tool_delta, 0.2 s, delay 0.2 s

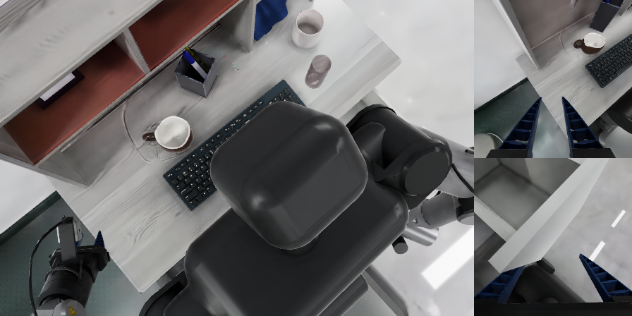R 450 1338 188, 7 83 55, 99 1 -15, 101. L -345 1047 11, -7 79 61, 99 0 11, 38. Camera 1246, 0 98 19, 100 0 0

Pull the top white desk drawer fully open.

R492521493499500499500 L500500500500500500501
